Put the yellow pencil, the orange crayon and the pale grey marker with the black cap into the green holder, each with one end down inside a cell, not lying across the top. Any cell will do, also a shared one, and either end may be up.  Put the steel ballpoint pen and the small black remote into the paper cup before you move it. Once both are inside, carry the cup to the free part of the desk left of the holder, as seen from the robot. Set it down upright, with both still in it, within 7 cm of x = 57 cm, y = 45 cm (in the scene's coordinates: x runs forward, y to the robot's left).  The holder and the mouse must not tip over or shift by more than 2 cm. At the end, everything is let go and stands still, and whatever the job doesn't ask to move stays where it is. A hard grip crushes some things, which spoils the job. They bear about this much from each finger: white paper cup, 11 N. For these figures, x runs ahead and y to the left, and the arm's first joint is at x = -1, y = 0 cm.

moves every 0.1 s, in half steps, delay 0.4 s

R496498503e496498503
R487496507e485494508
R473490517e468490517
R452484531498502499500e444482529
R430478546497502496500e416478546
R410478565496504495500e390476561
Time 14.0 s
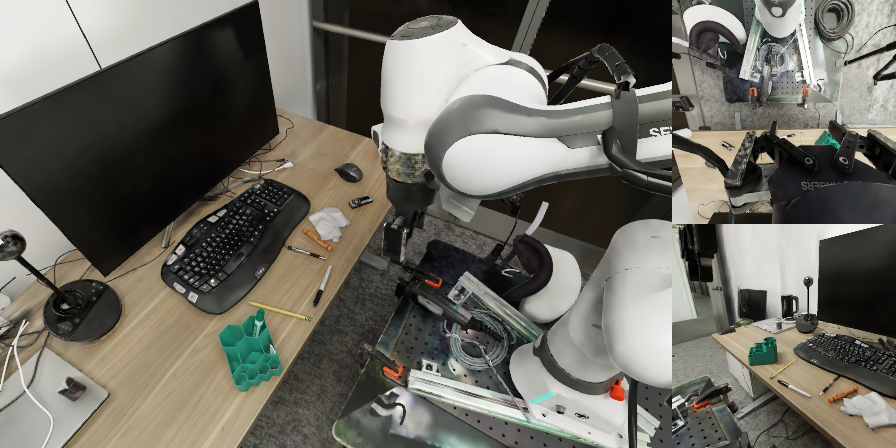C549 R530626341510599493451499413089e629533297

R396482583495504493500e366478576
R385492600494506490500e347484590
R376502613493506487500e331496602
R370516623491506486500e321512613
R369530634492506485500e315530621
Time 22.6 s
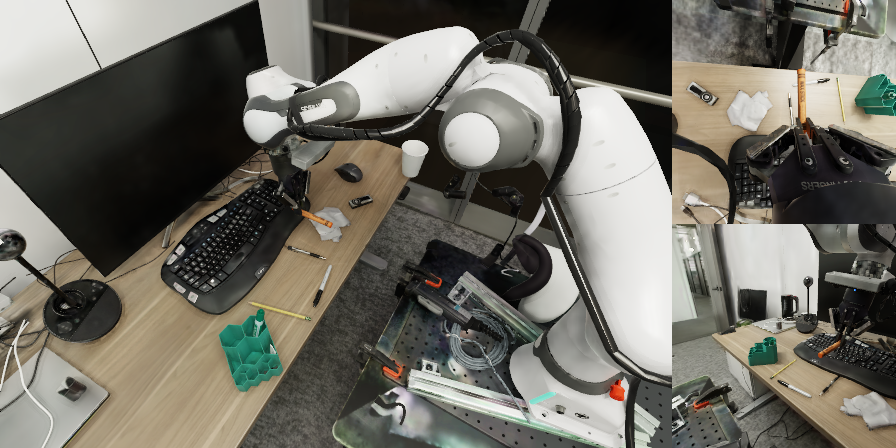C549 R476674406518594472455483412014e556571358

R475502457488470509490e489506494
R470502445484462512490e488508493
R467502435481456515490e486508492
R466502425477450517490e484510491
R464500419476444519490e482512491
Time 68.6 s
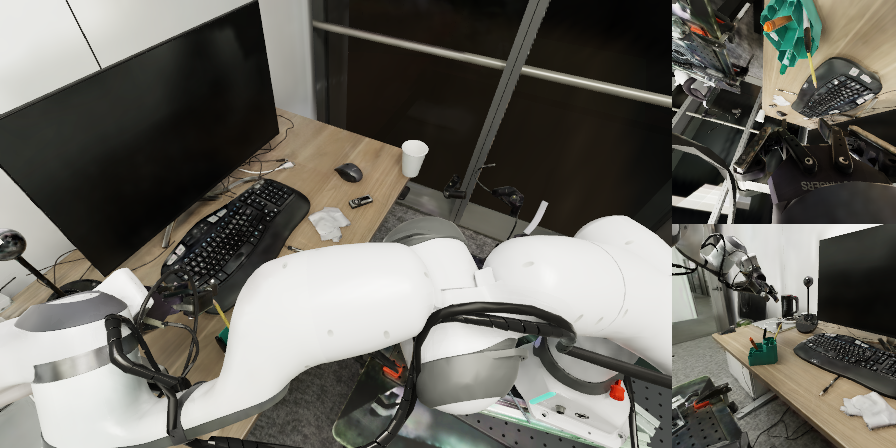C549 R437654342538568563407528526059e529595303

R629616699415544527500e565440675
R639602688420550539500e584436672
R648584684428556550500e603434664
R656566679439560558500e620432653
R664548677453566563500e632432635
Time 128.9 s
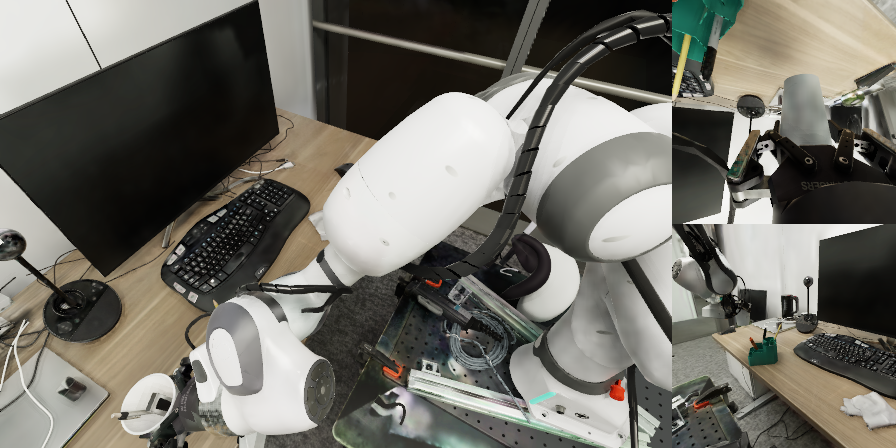C549 R422668287419558508491502400081e548556314

R479582498
R483572498
R491562495
R497556496
R509546496
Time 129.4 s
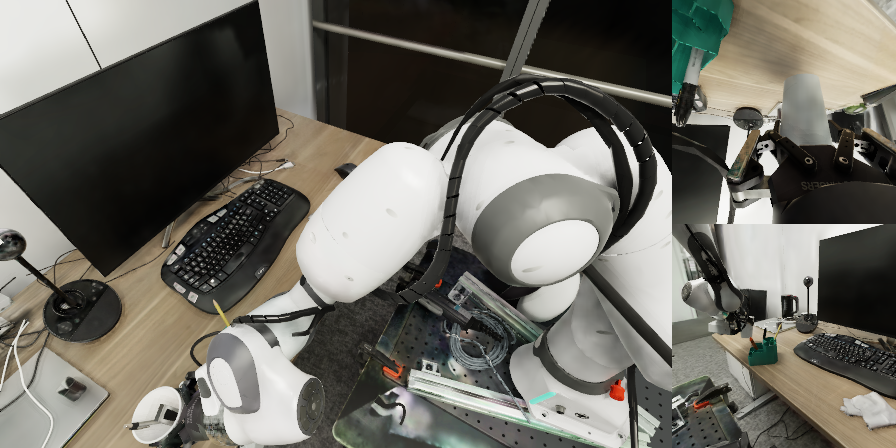C549 R418685287419558508491502400081e540566314

R515536497
R514526499
R519520499
R522518501
R525518500
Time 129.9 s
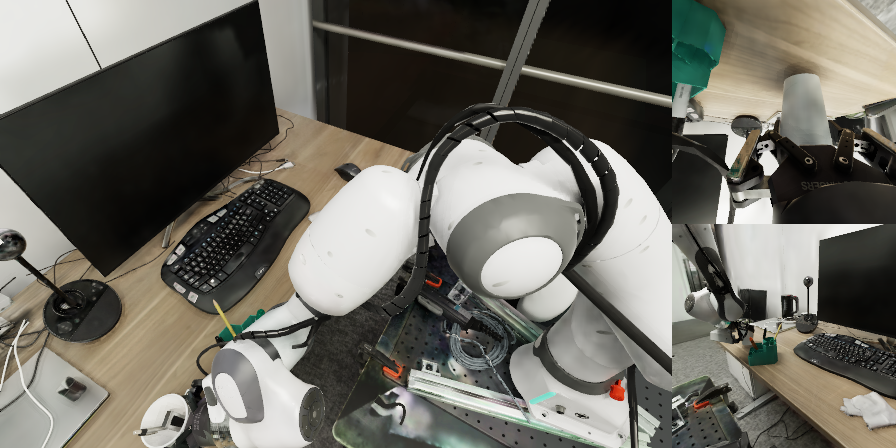C549 R419694286419558508492501400081e537572315

R522516501
R523518503
R522520505
R522522505
R520520504
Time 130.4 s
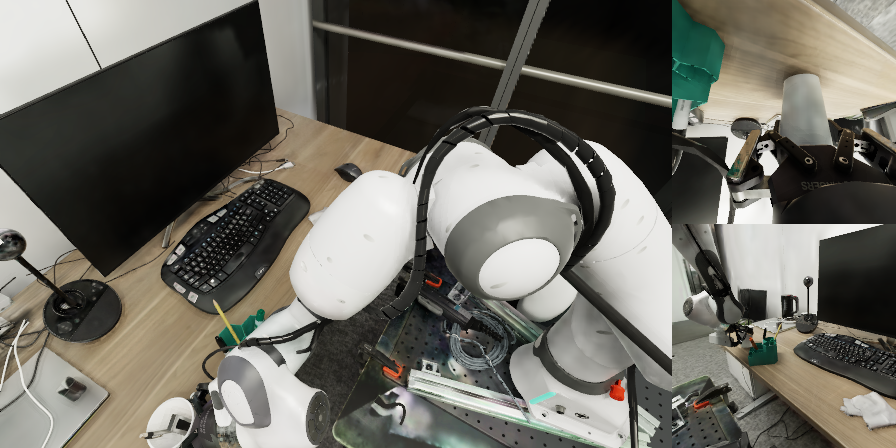C549 R421696285419558507492501400081e537572315

R516516504e499506522
R512512502e499506522
R512512504
R510514507
R510514507
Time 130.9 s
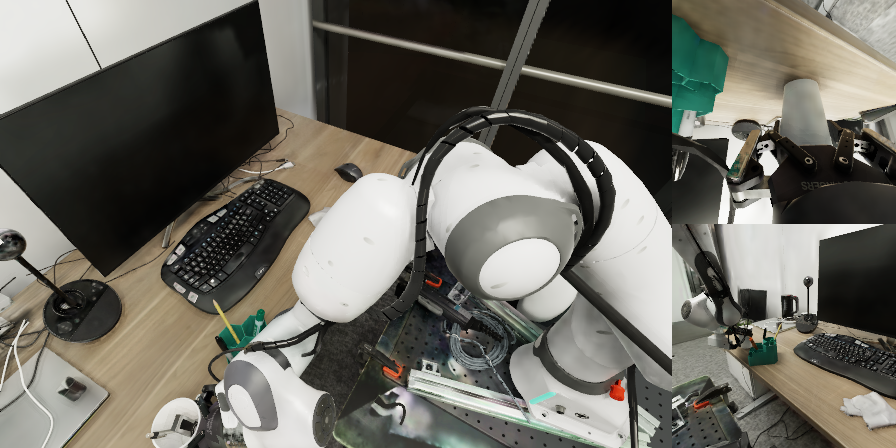C549 R423697285419558507492501400081e537572315

R509514505
R505510503
R502506501
hold
hold
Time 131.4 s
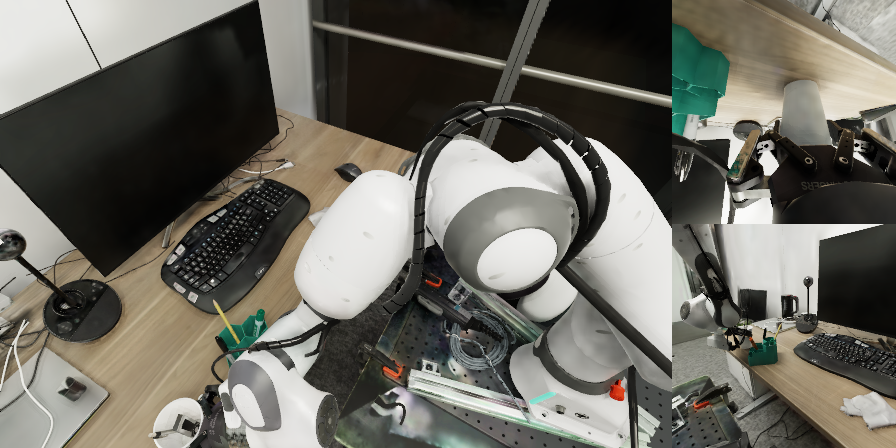C549 R424698286418557508490500400081e537572317

hold
hold
hold
hold
hold
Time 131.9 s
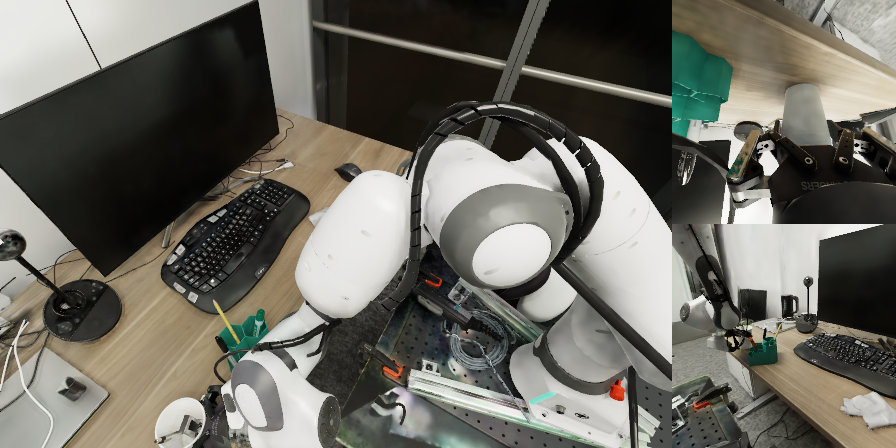C549 R424699286419558508491501400081e536573318

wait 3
R498498499498500499508
R498498499498500499508
R500498500498500499506
hold
hold
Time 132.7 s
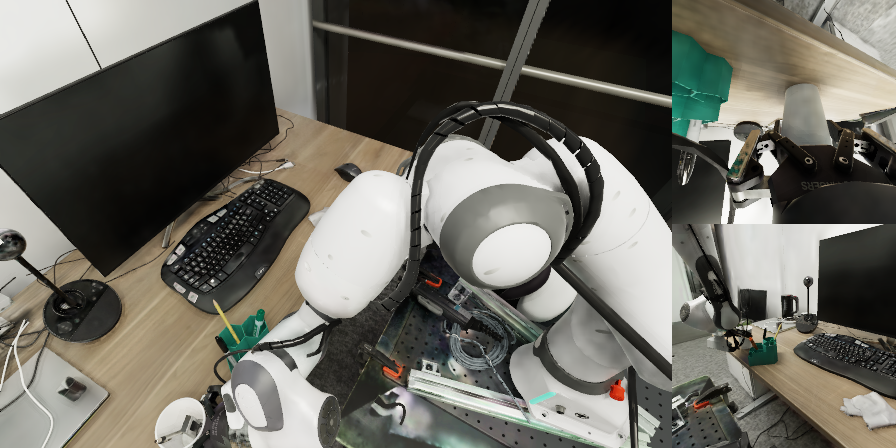C549 R424699286419558508491501400083e536573318

hold
hold
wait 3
R530498498
R559496495
R569496494
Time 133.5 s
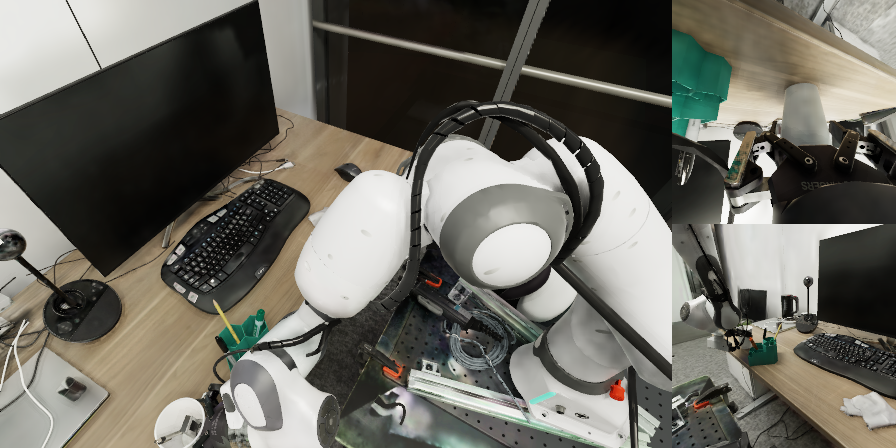C549 R424699285419558508491500400089e537573318

R577452496
R576410498502500505500
R572370500503502506500e585384502
R570346506503502506500e603372499
R558380511504504505500
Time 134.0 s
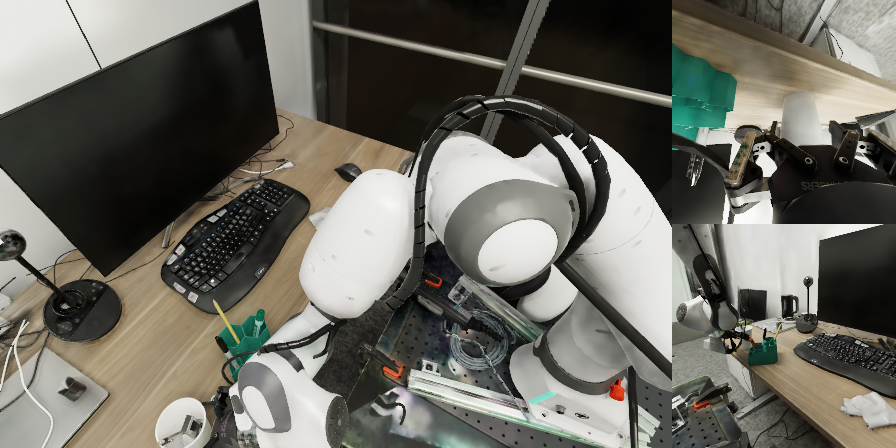C549 R431700284420560507491499400089e539569318

R546424516505502503500
R535466514506502501500
R526492511
R519502508
R514500508
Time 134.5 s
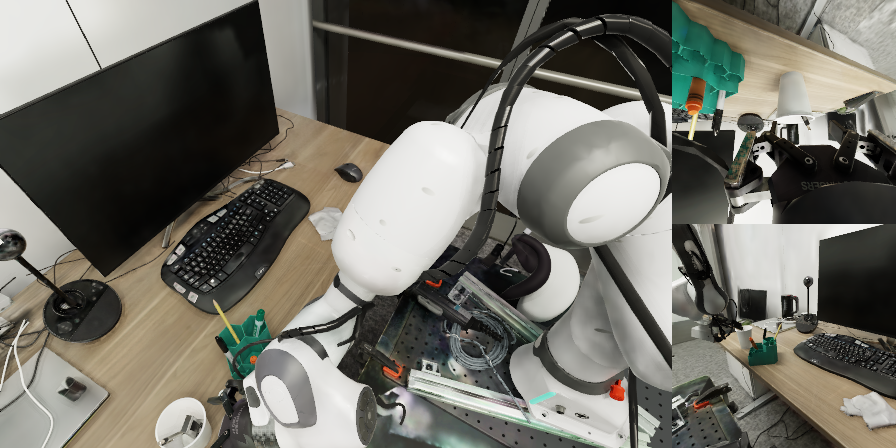C549 R438680282418557506491498400089e548556318

R508496506
R503492506
R501492503
R499494502
hold
